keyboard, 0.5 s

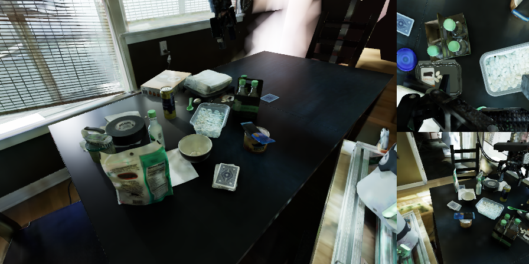R 104 160 755, 26 97 1, -49 14 -86, 87. Camera 480, -2 59 81, 100 4 0

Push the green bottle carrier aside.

> f135 w44 k8 q5 l5
